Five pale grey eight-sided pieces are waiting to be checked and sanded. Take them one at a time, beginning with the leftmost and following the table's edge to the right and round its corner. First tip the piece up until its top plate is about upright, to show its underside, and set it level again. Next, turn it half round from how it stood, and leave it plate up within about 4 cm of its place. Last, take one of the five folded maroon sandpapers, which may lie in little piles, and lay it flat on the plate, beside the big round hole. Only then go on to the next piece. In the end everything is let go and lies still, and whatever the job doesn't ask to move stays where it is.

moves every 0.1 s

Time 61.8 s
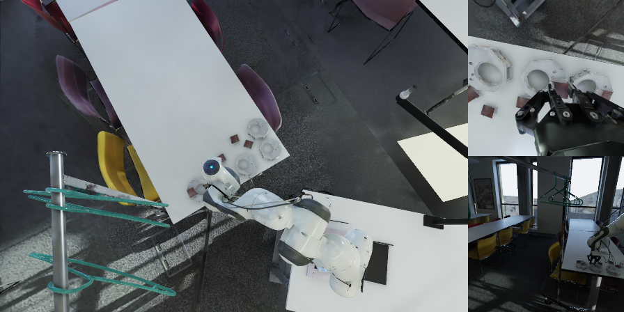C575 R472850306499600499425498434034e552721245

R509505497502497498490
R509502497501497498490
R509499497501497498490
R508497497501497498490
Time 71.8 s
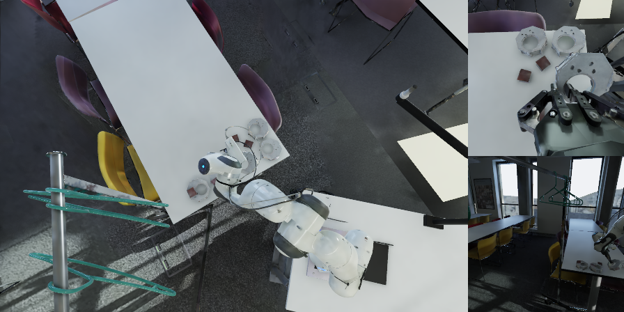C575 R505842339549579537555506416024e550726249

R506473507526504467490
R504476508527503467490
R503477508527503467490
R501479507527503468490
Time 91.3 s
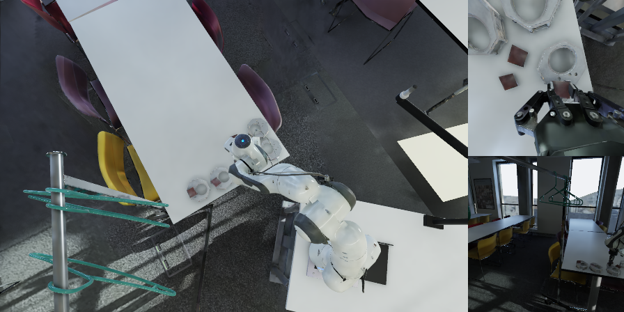C575 R505849333500600499512499401038e569716260

R509503492501495499490
R508504494501496499490
R507504496501496499490
R506503497502496500490
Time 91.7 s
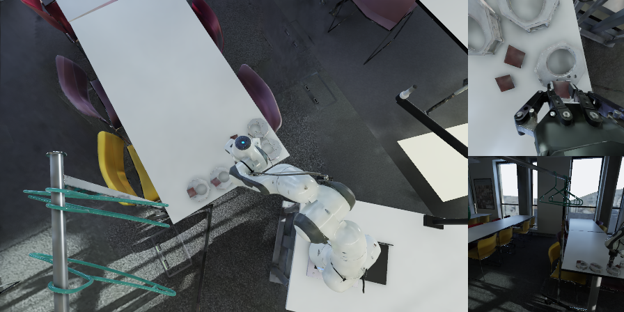C575 R505851332500600499513499401038e568717261

R506501497502496500490
R506499497501496499490
R506497497501496499490
R506496497501496499490
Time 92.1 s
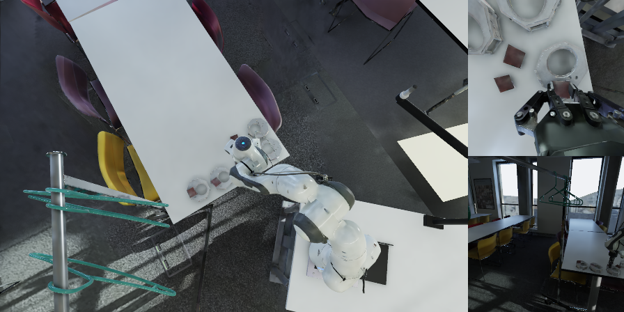C575 R505852332500600500514500401038e568717261

R506496497
R505496497
R504495497
R503495498
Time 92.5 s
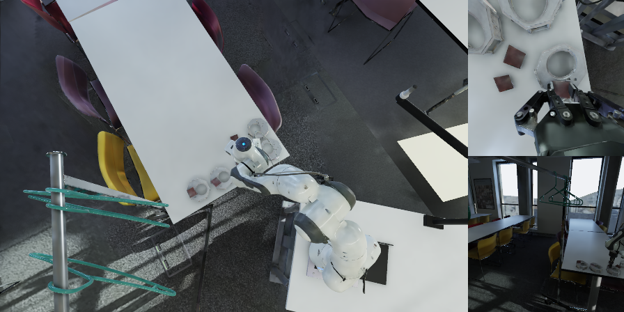C575 R506852332501600500517500401038e569716261

R501496498
R500498499
hold
hold
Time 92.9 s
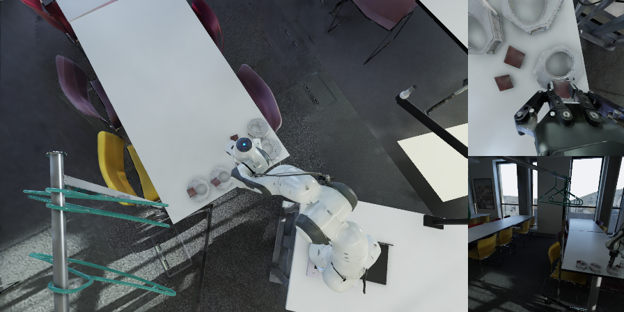C575 R507851331500600501517500401038e569715260

hold
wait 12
R499501501500501500535
R499500501500501500535
R499500501500501500535
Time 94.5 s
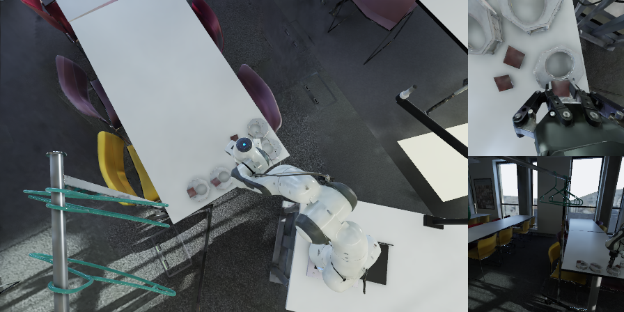C575 R507851331501600500517500401050e569715260

R499499501500501500526
R499495501500501500518
R499491501500500500508
R503484501
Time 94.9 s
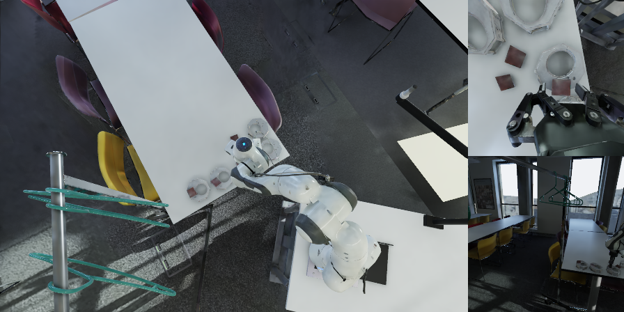C575 R506850332500600501516501401073e569715260

R508478501
R523478503499497500500
R538479504499494499500
R559484506498490498493
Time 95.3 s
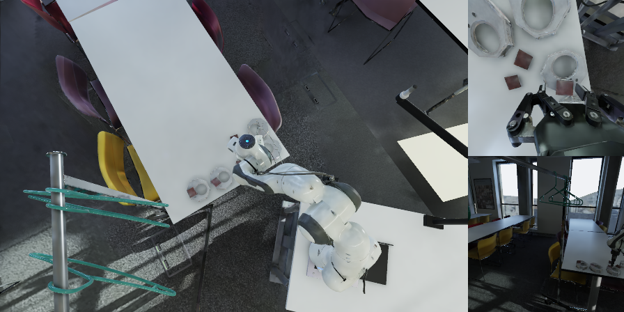C575 R510847336499600503518503402071e572713260

R574489506498488498493
R580491506498487498500
R579492506499487499500
R569495504499487500500
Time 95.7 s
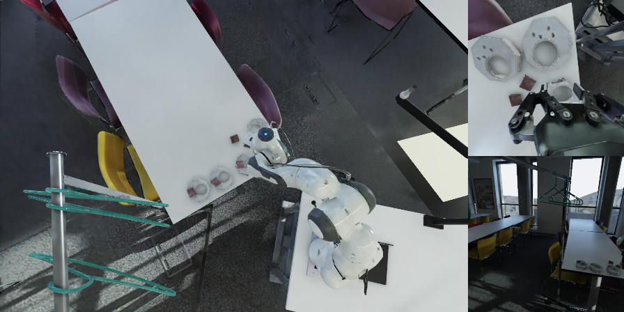C575 R532846341500600501528501404065e580710261

R559499502500488500500
R546503499500490500500
R536506497500491500500
R524505495500493500500
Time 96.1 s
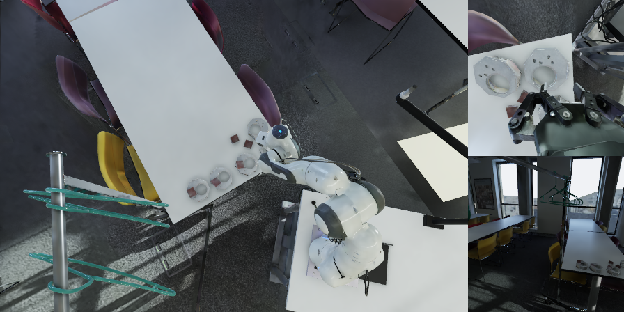C575 R545848344501600500536500407065e585709262

R516504495500495500500
R509501495500496500500
R506500495500497500500
R505499495
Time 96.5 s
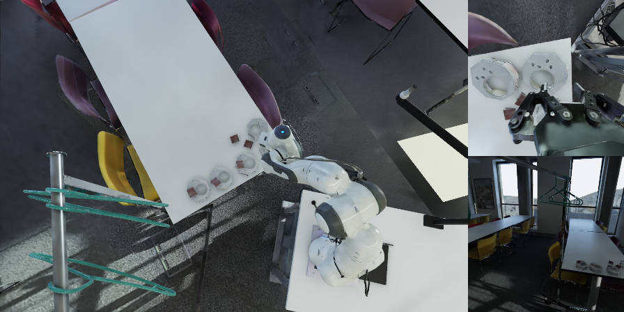C575 R547849344501600500537500407065e586709263

R505499495
R505499495
R505499496
R504498496
R503497497
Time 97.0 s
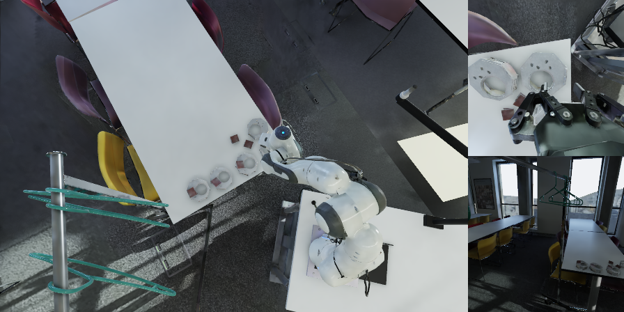C575 R548850343501600500539500408065e586709262

R502496497
R501496498
R500497499
R500498499
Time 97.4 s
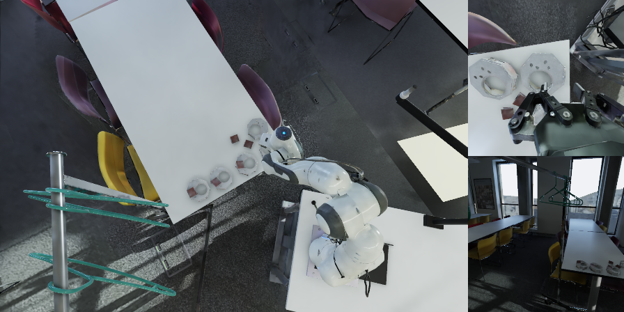C575 R549849343501600500539500408065e586708262

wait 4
R498504501
R498507501500501501500
R497514502
R497520503
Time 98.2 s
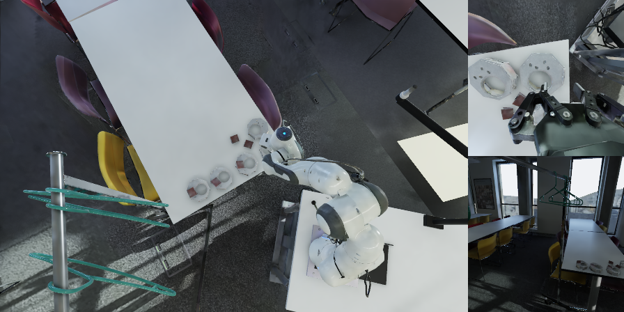C575 R549849342500600501539500408065e586708262

R497526503
R497530504
R496527504
R496523505
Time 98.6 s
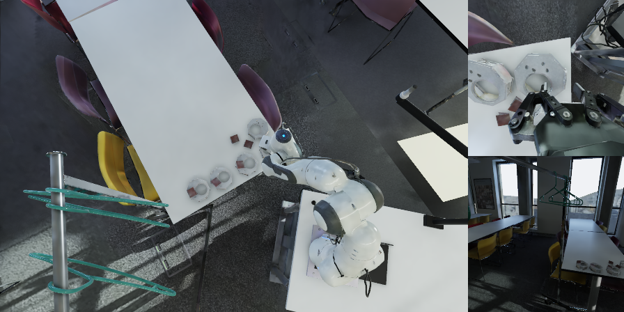C575 R549856342500600500539500408065e585710265

R495515505
R495510506
R495507507
R495506507
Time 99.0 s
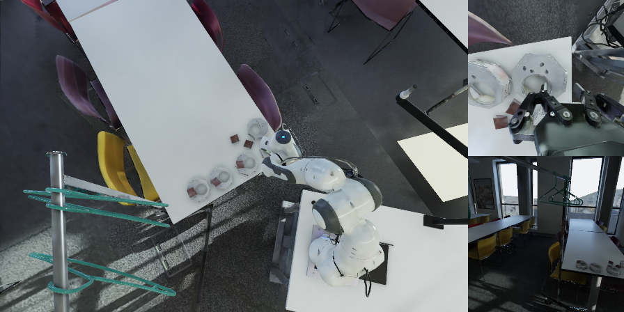C575 R549857341500600500539500408065e585712266

R495505505500500500460
R496504504500500500460
R496504503500500500460
R497504503500500500460
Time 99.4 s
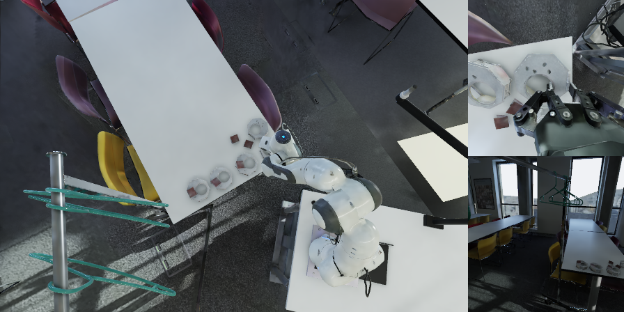C575 R549857342500600501539500408042e585712266

R497504503500500500460
R497504503500500500462
R497504503500500500462
R497504503500500500462
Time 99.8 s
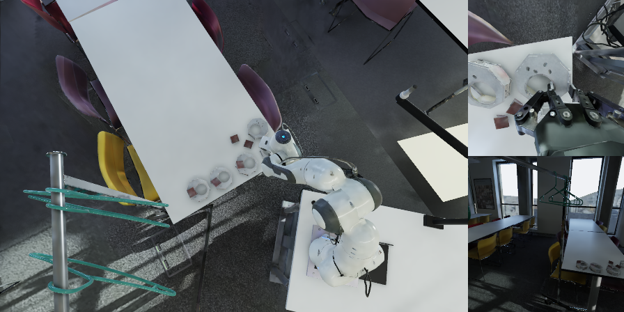C575 R549857342500600501539501408038e585712266

R497504503
R497504502
R497504501
R498504501
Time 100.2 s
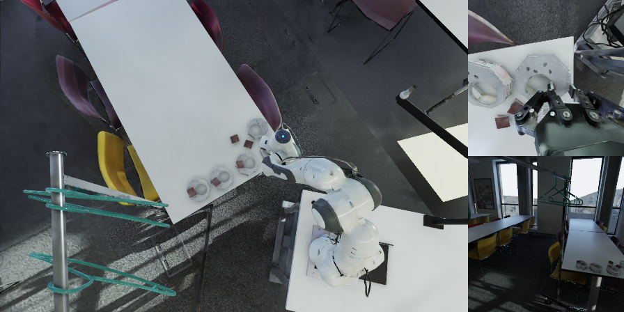C575 R549857343500600501539501408038e584712266

R498504500
R498504500
R498499500
R498494500
R499489499500500498490
R499485499501500496490
R501481497502500489490
R503477496503501483490
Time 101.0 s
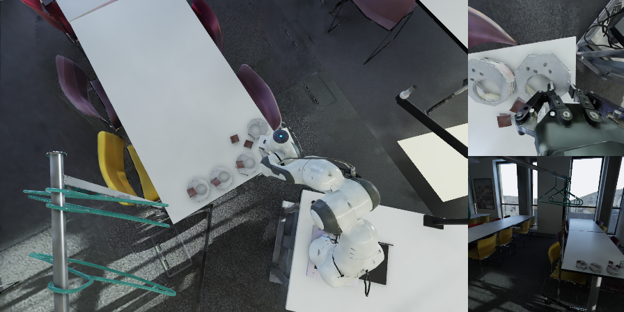C575 R548856344504600503540501408038e582712265

R505471495505501475490
R506465495508502469490
R507462497510502464490
R508460499511503461490
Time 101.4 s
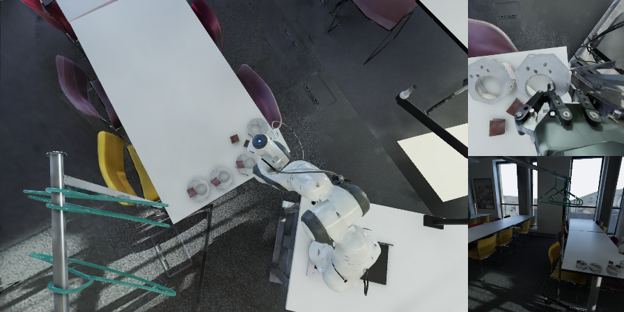C575 R548849342532594509540495409038e573712259

R509461502512503460490
R510465506514503459490
R510470509514502459490
R510473510515502459490
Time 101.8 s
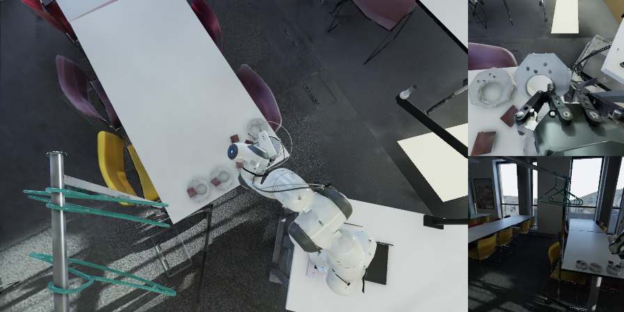C575 R549840340565574517537489408038e562717254

R508475511515502458490
R507475512516502458490
R504478512516501459490
R503479512516501460490
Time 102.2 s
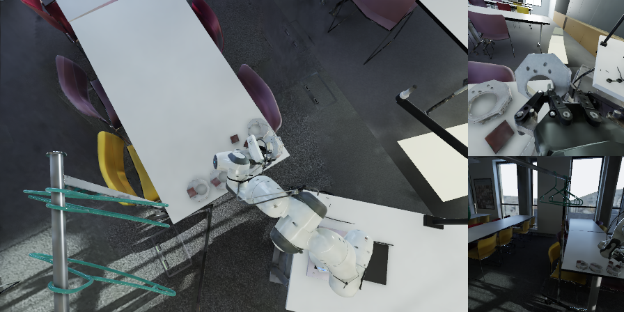C575 R550836340586546523533485407038e550728253

R501482512515500465490
R500483511514500470490
R499484510512500477490
R499484509510501483490
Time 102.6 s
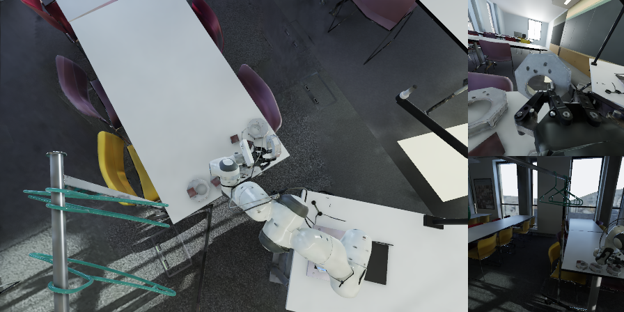C575 R551836341595514527529483406038e540746252

R499483508508501490490
R500482507507501494490
R501485506504501501490
R502487504502501506490
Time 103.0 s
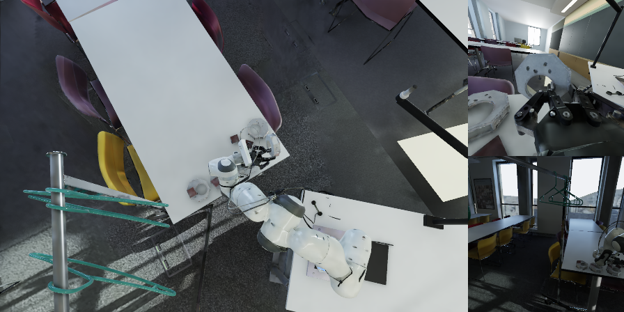C575 R550835342596510527529485405038e539749252

R502489503499501514490
R503492502496501523490
R506495499493502531490
R508496496491503536490
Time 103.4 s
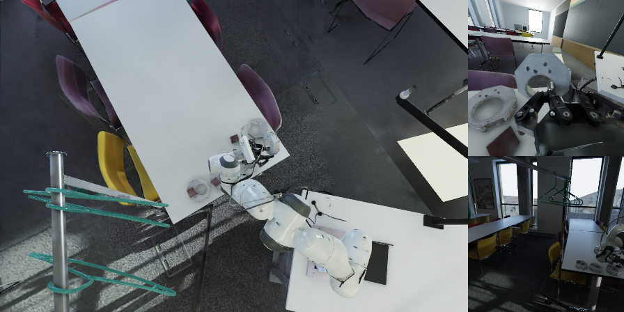C575 R548837345592529528532487406038e543741253

R509499492490503539490
R509502489489502540490
R508506486489502540490
R508509484489502540490
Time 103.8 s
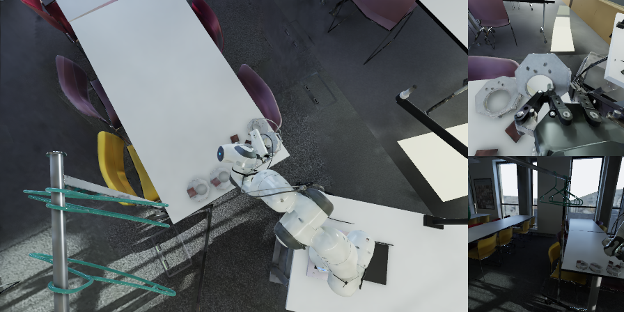C575 R548841347573565522535491407038e555725256

R507511483489501540490
R506513484489501539490
R506513484489501537490
R505513484490501536490
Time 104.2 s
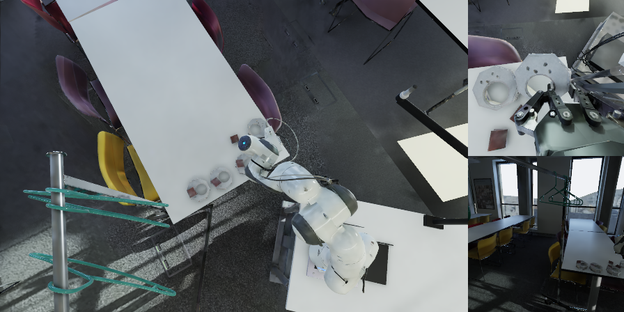C575 R548848346542590512537495407038e569715259

R504512485491500532490
R503510486492500529490
R502507487493500524490
R501505489495500521490
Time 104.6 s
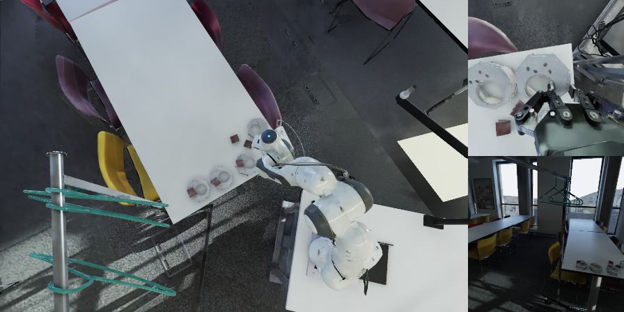C575 R548854345515599504538498407038e579712263

R501501490496499516490
R501499490497499513490
R501498491498499509490
R500499491499500506490
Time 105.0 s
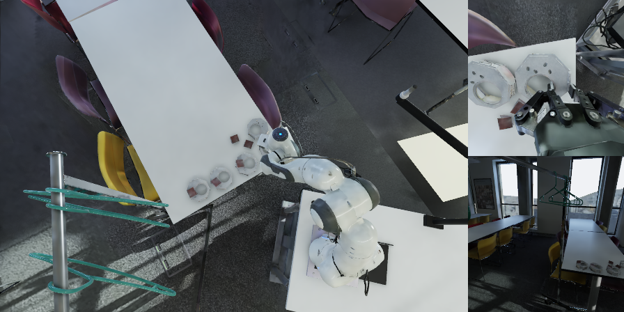C575 R548856344502600501538500408038e583712266

R501500492500500503490
R500502492
R501502493
R501502494
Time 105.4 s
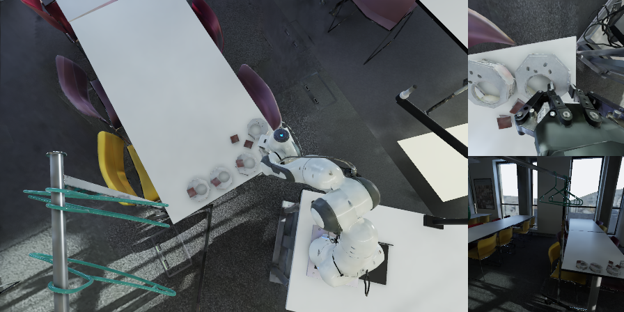C575 R548857344501600501538501408038e584712266

R502501494
R502501494
R502501494
R502501494
R502501494
R502501494
R502501494
R502501494
R502495494
R502490494
R501481494
R501472494
R499471494499508501490
R498474492498516500490
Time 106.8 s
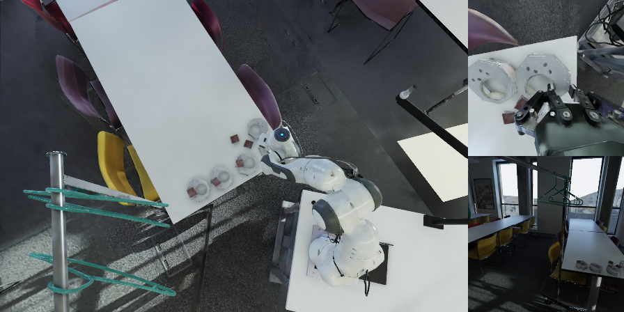C575 R547854345499600503535503407038e584711265

R493480492498534500490
R488486493497548499490
R483489498497560499490
R480490504497567499490
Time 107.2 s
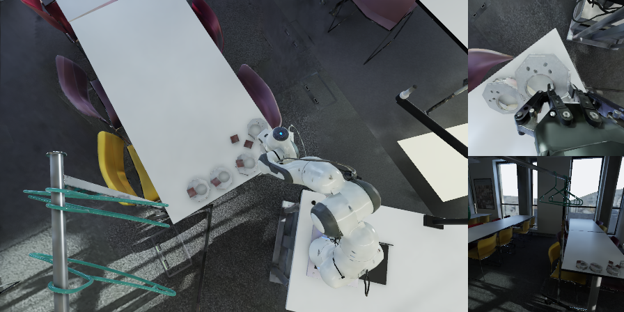C575 R543851345499600502489502401038e582711263

R481492512497572499490
R484495518497574499490
R489497523497575498490
R492498526497575498490
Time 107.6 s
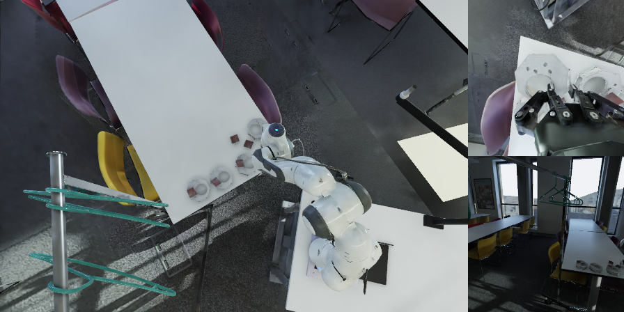C575 R538850350498600502424500435038e576713263

R497498528497575498490
R500498528497575499490
R506498526497575499490
R510498524497576499490
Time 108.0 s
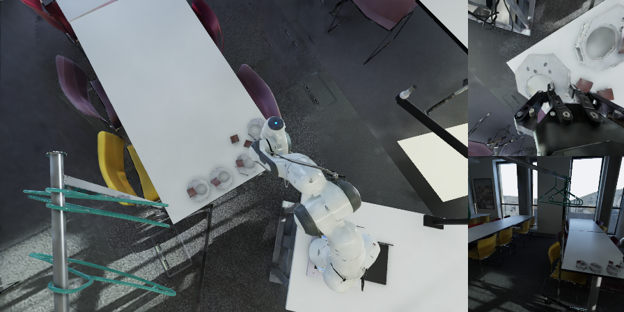C575 R539850358498600502400498506038e570718264

R514498520497573499490
R516497517497571499490
R516497511496563499490
R515496507496557499490
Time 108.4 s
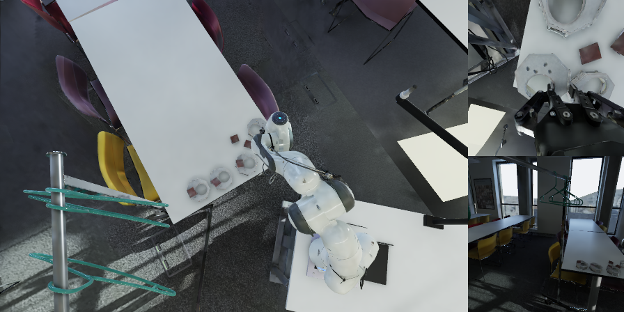C575 R545850364499600502427498568038e567721265

R512497502497546499490
R509497500497539499490
R505500497497528499490
R503503495497519499490
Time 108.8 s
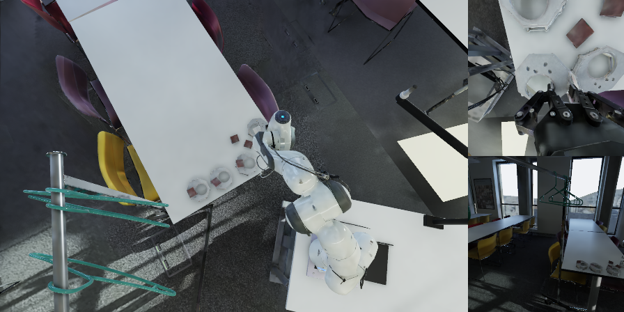C575 R548851366499600502456498590038e565723265

R501508495497512499490
R499511495497507500490
R499512496497504500490
R498512498498503500490
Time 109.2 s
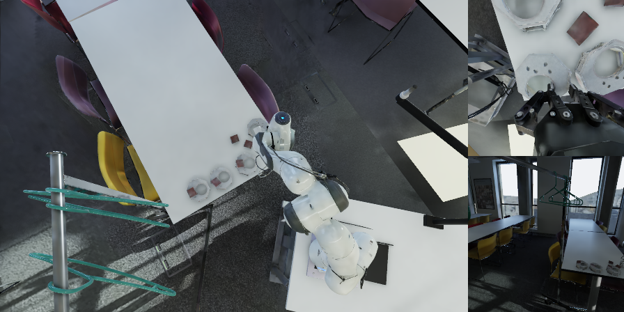C575 R549855364500600501462499592038e564725265

R497509499
R496507500
R495503501
R495501501
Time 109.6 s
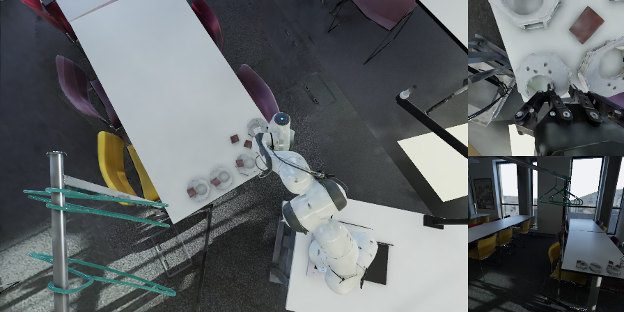C575 R550857364500600500462500593038e563726266

R495502501499502500518
R495502501499502500518
R495502501499502500518
R495501500499502501511
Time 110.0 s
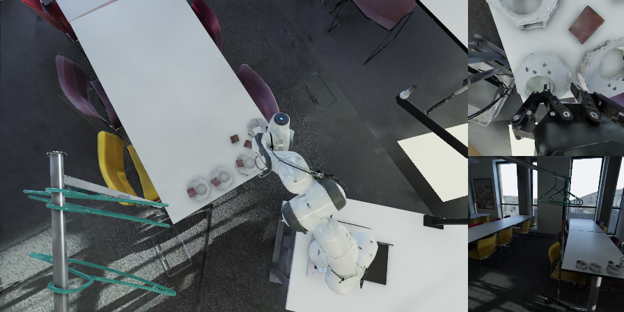C575 R549858364500600500462500593054e563727266

R496500499
R498498499
R499498499
R500498499
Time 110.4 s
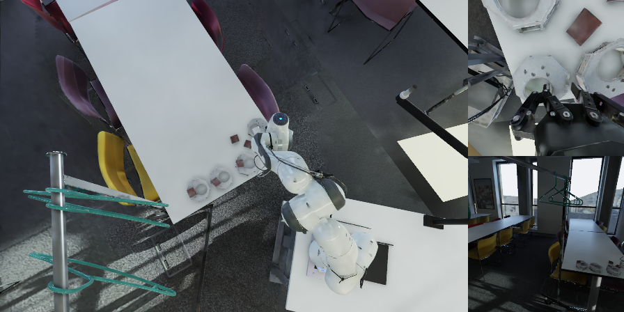C575 R548858365500600500464500593056e563727266

R501498498
R501498498
R500498497
R500498497
